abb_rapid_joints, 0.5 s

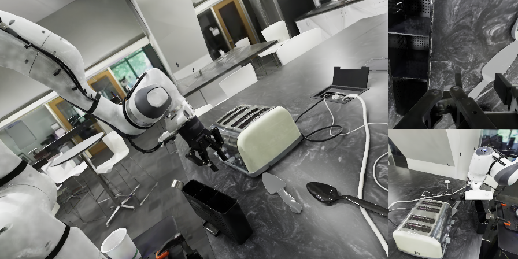R joints 4 0 16 -149 -25 149 107, 432 130 158, 12 -18 -98, 92 40 4, 46. Camera 333 -548 505, 12 95 -30, 83 -26 -49
MoveAbsJ [4.5,0.1,15.5,-148.5,-24.7,149.5,107.0], vmax, fine, tool0;
g_MoveTo 45.7;

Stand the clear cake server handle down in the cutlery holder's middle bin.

MoveAbsJ [1.7,15.2,9.6,-136.8,-27.1,148.8,118.2], vmax, fine, tool0;
g_MoveTo 45.6;
